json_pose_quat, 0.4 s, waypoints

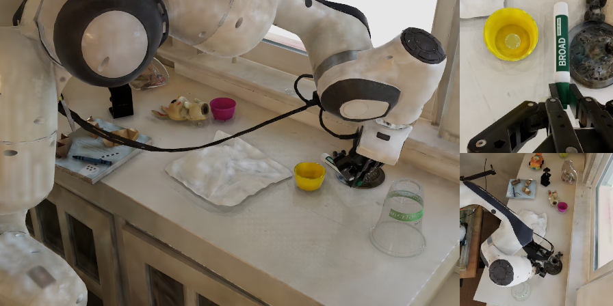R 539 -325 45, 31 25 -92, 77 -64 8, 17. Camera -409 -484 696, 77 33 -54, 40 -92 0
{"arm": {"position": [0.539, -0.325, 0.045], "rotation": [0.049, -0.882, -0.424, -0.197], "gripper": 0.017}}

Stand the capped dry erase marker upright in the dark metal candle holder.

{"arm": {"position": [0.556, -0.311, 0.149], "rotation": [-0.030, -0.879, -0.471, -0.075], "gripper": 0.000}}
